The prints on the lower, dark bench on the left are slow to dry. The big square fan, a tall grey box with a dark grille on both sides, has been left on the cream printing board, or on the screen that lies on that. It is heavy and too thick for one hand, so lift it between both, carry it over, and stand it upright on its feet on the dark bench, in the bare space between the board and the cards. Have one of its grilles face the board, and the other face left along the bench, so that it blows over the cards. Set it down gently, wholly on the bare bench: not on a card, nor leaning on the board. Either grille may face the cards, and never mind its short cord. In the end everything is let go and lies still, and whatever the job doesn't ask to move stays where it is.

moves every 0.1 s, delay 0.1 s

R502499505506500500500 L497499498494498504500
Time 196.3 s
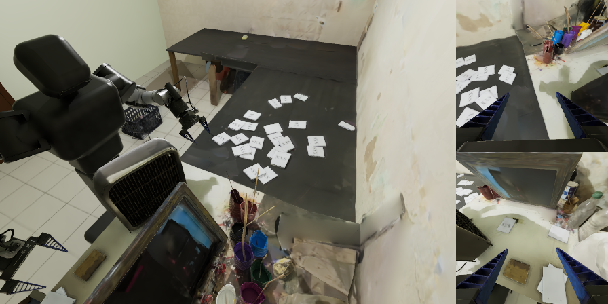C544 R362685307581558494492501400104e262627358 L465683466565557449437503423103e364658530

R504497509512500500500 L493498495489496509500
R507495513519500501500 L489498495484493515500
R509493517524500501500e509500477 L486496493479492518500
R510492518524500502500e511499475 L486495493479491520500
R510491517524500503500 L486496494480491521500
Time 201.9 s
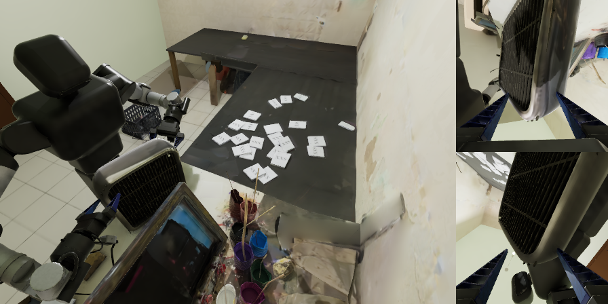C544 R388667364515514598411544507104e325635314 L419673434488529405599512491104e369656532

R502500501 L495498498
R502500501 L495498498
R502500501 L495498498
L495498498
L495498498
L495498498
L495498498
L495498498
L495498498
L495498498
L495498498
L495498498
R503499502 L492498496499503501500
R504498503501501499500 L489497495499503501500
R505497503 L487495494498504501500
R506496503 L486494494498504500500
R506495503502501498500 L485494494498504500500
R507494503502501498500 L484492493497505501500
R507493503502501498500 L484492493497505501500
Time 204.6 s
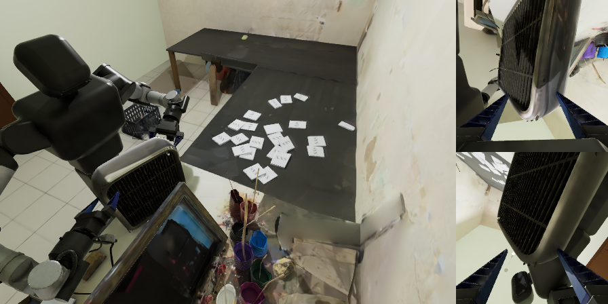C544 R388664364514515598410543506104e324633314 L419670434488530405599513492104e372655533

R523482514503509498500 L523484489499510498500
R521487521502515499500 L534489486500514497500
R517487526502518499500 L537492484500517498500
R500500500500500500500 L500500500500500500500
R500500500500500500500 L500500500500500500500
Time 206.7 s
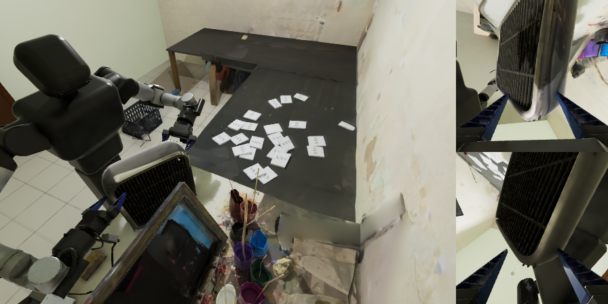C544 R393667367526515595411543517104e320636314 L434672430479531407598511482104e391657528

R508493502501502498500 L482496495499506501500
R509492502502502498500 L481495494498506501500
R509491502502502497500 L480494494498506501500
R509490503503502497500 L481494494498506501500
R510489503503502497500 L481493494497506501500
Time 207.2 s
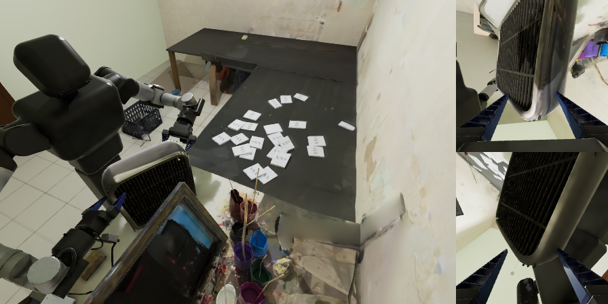C544 R393667367526515595412543517104e320635314 L433672430479531407598511482104e391656528

R510488503503502498500 L481491494497506501500
R510487503503502498500 L481490493497506501500
R510484503503502498500 L481487494497506501500
R510482502503502497500 L481485494497506500500
R511478503503502497500e498501501 L483480494497507500500
R511474504503503498500e495499500 L484477494497507500500
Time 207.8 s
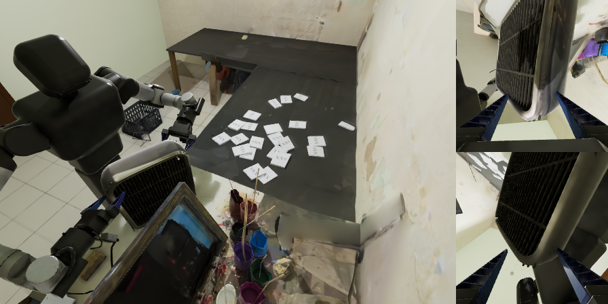C544 R393665367526515595411543517104e319635314 L433671430479531407598511482104e392656528

R510474508503505497500 L489476493498508499500
R511476510503507498500 L494478493498510499500
R512479514503509498500 L502481492498512500500
R513481518502511498500 L507486492498512500500
R514484522502512499500 L511490491498513499500
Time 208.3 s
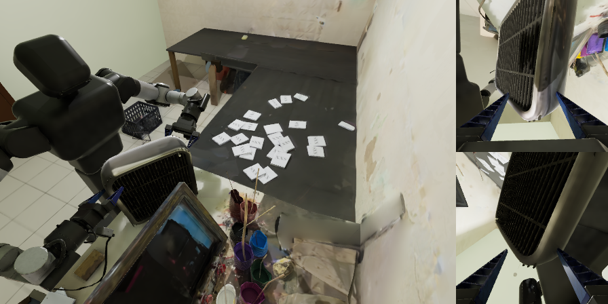C544 R393660370536516592414544526104e311631314 L440664429472533410596510474104e403653525

R514486524503513499500e476502508 L513492490499514499500
R515488526503513499500e476507510 L514493489499514499500
R500500500500500500500 L500500500500500500500
R500500500500500500500 L500500500500500500500
R507499497499504500500 L494513509503504501500
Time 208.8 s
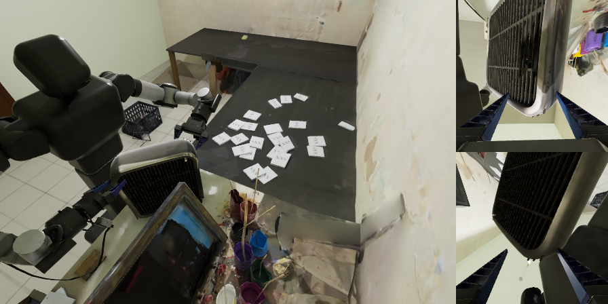C544 R396659376547516587418543537104e303630316 L448665428470534411596510472104e413650519

R498498502 L493507505502506500500
R500500498 L493505503e498503499
L494505502
L495504502
L495504502
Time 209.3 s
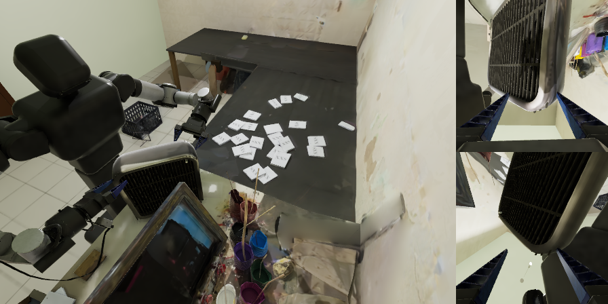C544 R396659376548516587418543537104e303629316 L447666429467535412594509468104e413651520

L495504501
R496499498 L499503503
R491497497 L503501504
R489497494494495493500 L505493503499501494500
R490498492487490486500e506501498 L507485502497501487500
R497498491485488484500 L504483501496501485500
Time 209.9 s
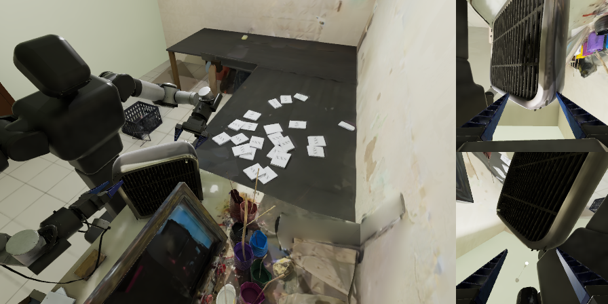C544 R392658374545518588419551530104e302628316 L448664430467536413594504466104e413650519

R500497493486488483500 L500485499496502486500
R503497496486487483500 L495487498497502486500
R505497498487486484500 L493488497497501485500
R509496501488486483500 L489490496497502485500
R512496504489486483500 L487492495498502485500
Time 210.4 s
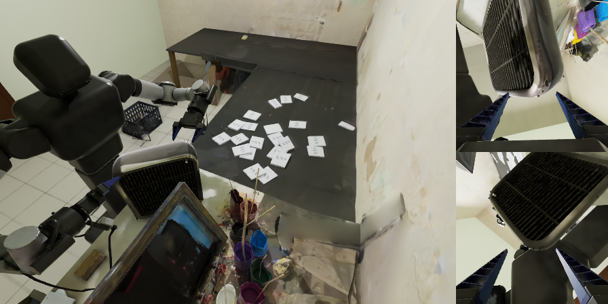C544 R394658372529531590439579493104e314630314 L445656429474539412589474462104e410650522

R515496507489485483500 L484493494498502485500
R517496508489484483500 L482494494497502485500
R521495511491483483500 L480496493497502485500
R523494514492483483500 L479498492498502485500
R526494516492483484500 L478499492499502485500
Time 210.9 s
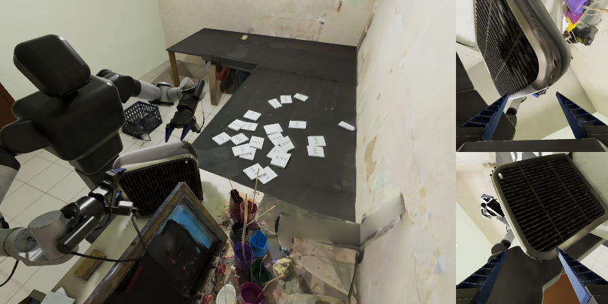C544 R403656377514541590473589464104e335633315 L435654425481541411577449460104e404653525

R529493518492483484500 L478500492498502485500
R532493521493482483500 L477501491498503485500
R533492523494481484500 L476503490499503486500
R531493521495484487500 L480503492499502488500
R527493519496487489500 L483503494499502490500
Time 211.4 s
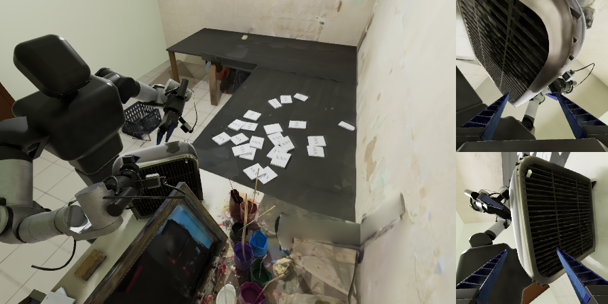C544 R419653387499550587513586451104e360631322 L424655420488543411559431458104e397656526

R520495514498491493500e529481515 L488503495500501492500
R516496511499493495500e522481512 L491503496500501494500
R509500504498497497500 L496501498
R502500502
hold
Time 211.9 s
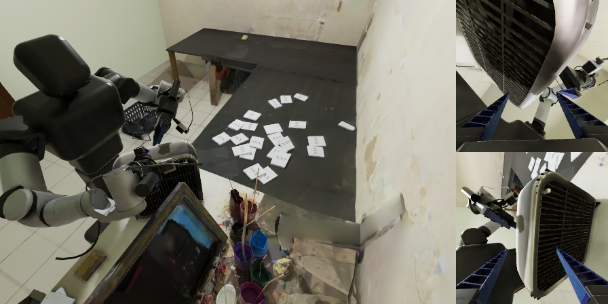C544 R426651392494552585526583451104e371625328 L420656419490544411552426457104e394657526

hold
hold
R497502507500498501500 L504500491499497500500
R494503514500497501500 L507499483498495499500
R494503516 L503498483
R495502513 L502499487
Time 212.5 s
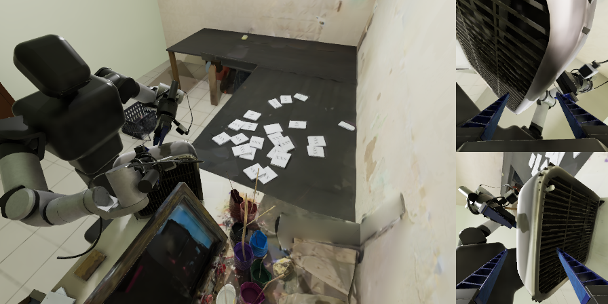C544 R424652396492552585526583451104e372626329 L422656414494543410553425461104e395658525

R496501508e499495497 L502499492
R497500505501499500500e500493497 L502498496
R496499505501498501500 L503497498499499500500
R495498507501497501500 L504497498
R495498506 L504497498
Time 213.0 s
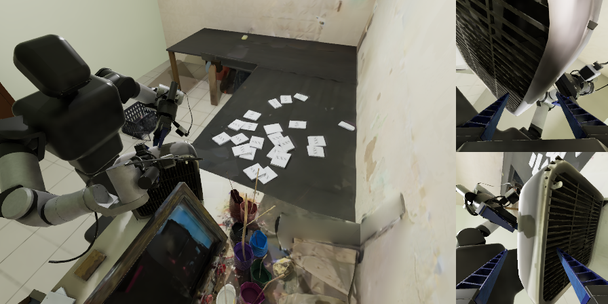C544 R424653397492553585526583451104e371625328 L422656412494543410553425461104e397659523

R496498506 L504497498
R496498506 L503497498
R496498506 L503497498
R496498506 L504497498
R495498506 L504497498
R495498506 L503497498
R496498506 L503497498
R496498506 L504497498
R496498506 L504497498
R496498506 L503497498
R495498506 L503497498
R495498506 L504497498
R494497508502497500500 L505495498498498499500
R493496509503497500500 L505494497498498498500
R493495510503497501500 L506493496497498498500
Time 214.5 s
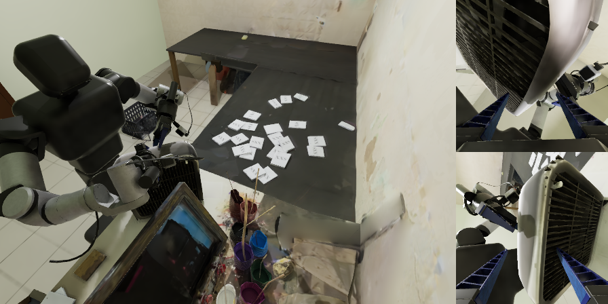C544 R424653397492553585526583451104e371624328 L422656412494543410553425460104e397659523

R492494511503496501500 L507492496496498499500
R492493512504496501500 L507491496496498499500
R492492513504496501500 L508490495496498498500
R492491513504496500500e502494500 L508489495496498498500
R492490514504496500500e501494500 L508488495496498499500
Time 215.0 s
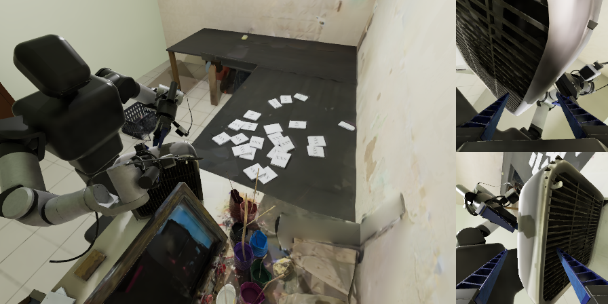C544 R424653397492552585527583451104e371624328 L422656412494543410553425461104e397659523

R492489513504496501500 L508487495496498499500
R492488513504496500500 L508485494495498498500
R492485513504496500500 L508482494495498498500
R492482513505496500500 L508480495495498498500
R493478514505497501500 L508476496495498497500
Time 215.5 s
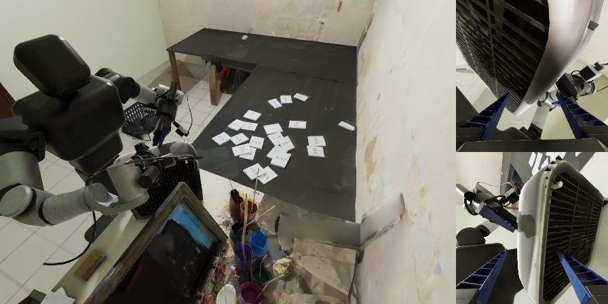C544 R424652397492553584527583451104e371622327 L422655412494543410554425461104e398659523

R493475515505497501500 L509473497496499496500
R496474520505500503500 L511473502496502494500
R498475525506503505500e502492500 L513474507496505492500
R501479532508506507500e500497499 L517479515497509490500
R503483536508509509500 L518483520497512488500
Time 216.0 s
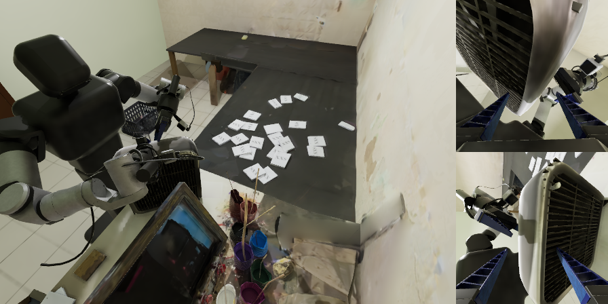C544 R426646403497550587515586451104e371620327 L423649417487544411541421454104e403655523

R504485540509512511500 L521486525496514486500
R505486542511514512500 L520486528495516484500
R500500500500500500500 L500500500500500500500
R500500500500500500500 L500500500500500500500
R499497507 L495499507499508495500
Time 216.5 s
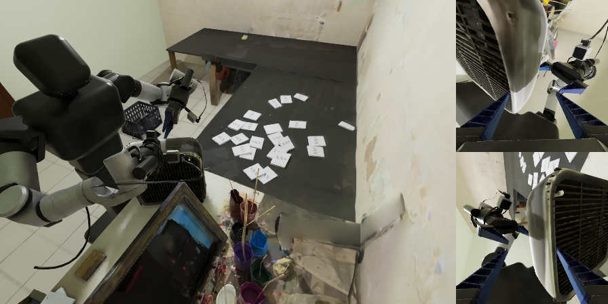C544 R431645408507546589497589454104e370621326 L430645425481545412524416452104e407652523

R496496507 L491502497499506497500
R496498502e499501499 L496501496
R498499499 L499499498
R497499502
R498499502
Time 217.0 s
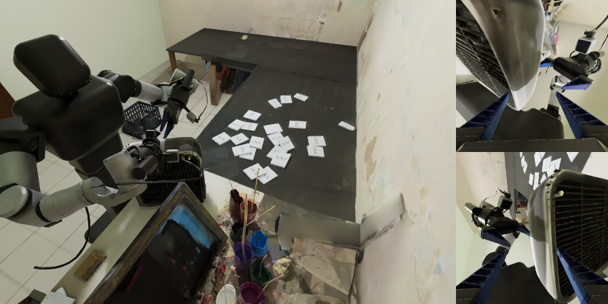C544 R431644409507545589497589455104e370622326 L428646425477544413519415451104e408652523

R498499502
R498499502
R498499502
R499500501
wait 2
R501502495500499502500 L498502503501499499500
R502504489499498503500 L496505506502498499500
R503509490497497507500 L494511504505497498500
R502512494496495510500 L492515500507496496500
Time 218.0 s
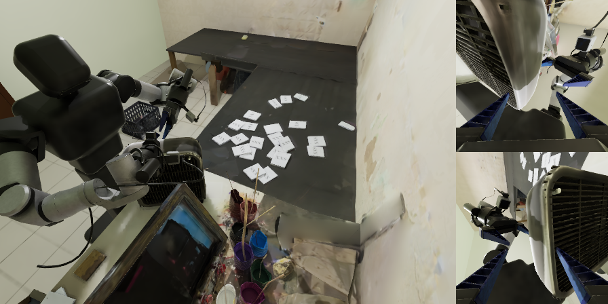C544 R430645407502545589495589455104e372621328 L426647426479547414518415450104e407652524

R502514498495495511500 L490516498508496496500
R503514499495495511500 L489517498508496496500
R502512499496496509500 L490515498506497496500
R503510498497497507500 L491512498505498497500
R503505498498499503500 L495507499503499499500
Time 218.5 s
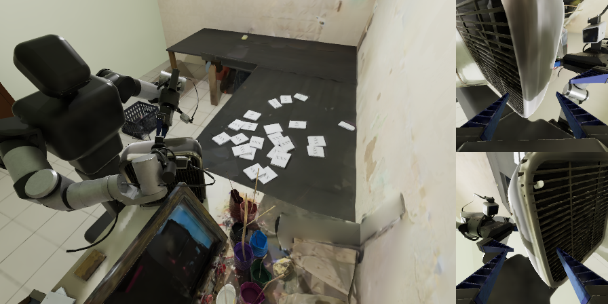C544 R430652407484550585484584448104e382620338 L422654425490558419516421441104e404650527

R503502498 L498503500
R502500498 L500502501
R501501498
R501501498
R502501498
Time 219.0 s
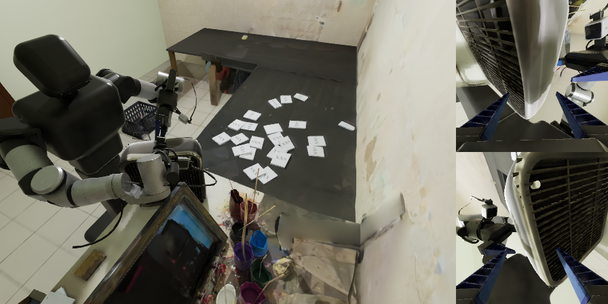C544 R430652407483550585483583447104e383619340 L421655425490559420516422440104e404650527

hold
hold
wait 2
R502501501499502500500 L504500500
R504502502498503500500 L508500500501500501500
R501502506 L506500495
